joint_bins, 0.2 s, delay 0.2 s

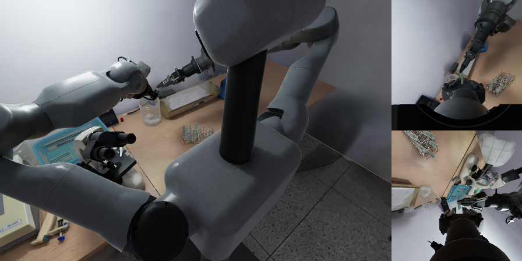R joints 101 38 -144 104 -38 26 33, 519 -139 273, 42 81 -42, -49 59 64, 24. L joints 120 60 -103 -105 -96 39 -5, 516 -113 248, 48 -60 -64, -87 -35 -33, 10. Camera -160 258 733, 54 -49 -69, -67 -74 0

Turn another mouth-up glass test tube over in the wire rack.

128 128 128 128 128 127 128 0 123 130 134 128 125 123 129 0
